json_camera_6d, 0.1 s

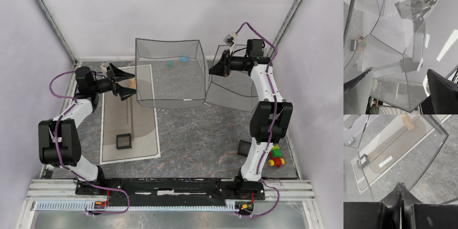R 165 -193 929, -93 -13 35, 37 -47 80, 0. L -160 -129 878, 92 -31 24, -2 -64 -77, 78. Camera 966, -1 -49 -87
{"right": {"position": [0.165, -0.193, 0.929], "rotation": [-0.061, -0.873, -0.485, 0.370, -0.471, 0.801], "gripper": 0.000}, "left": {"position": [-0.160, -0.129, 0.878], "rotation": [-0.387, -0.704, 0.596, -0.015, -0.641, -0.767], "gripper": 0.078}}

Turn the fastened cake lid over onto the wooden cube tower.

{"right": {"position": [0.136, -0.182, 0.915], "rotation": [-0.026, -0.923, -0.384, 0.286, -0.375, 0.882], "gripper": 0.000}, "left": {"position": [-0.151, -0.142, 0.890], "rotation": [-0.419, -0.614, 0.669, -0.012, -0.733, -0.680], "gripper": 0.078}}
